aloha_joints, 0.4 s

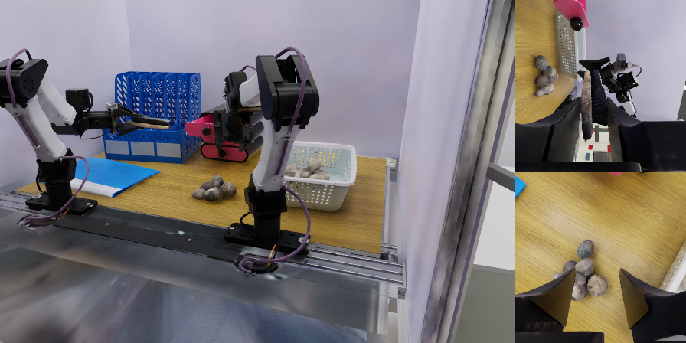R joints 37 62 40 -14 0 5, 255 -110 145, 64 47 -60, 55 -83 -8, 59. L joints 13 64 14 46 68 -88, 245 189 205, 57 -82 -2, 2 -1 100, 33. Camera -763 -522 493, 89 28 -36, 31 -95 0
[0.230, 1.118, 0.251, 0.809, 1.191, -1.527, 0.39, 0.639, 1.091, 0.697, -0.249, 0.008, 0.093, 0.70]

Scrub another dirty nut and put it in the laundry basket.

[0.230, 1.118, 0.251, 0.809, 1.191, -1.527, 0.00, 0.825, 1.286, 0.665, -0.042, 0.180, 0.219, 0.71]
